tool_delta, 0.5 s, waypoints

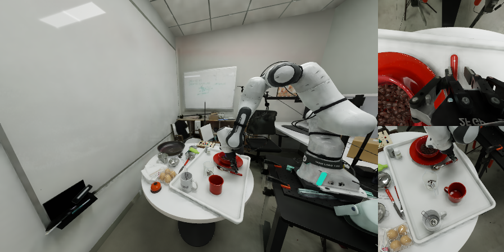R 344 543 687, 34 93 -18, -45 -1 -89, 31. Camera 585, -1 26 97, 100 3 0

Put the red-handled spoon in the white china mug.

R484500511500500500500
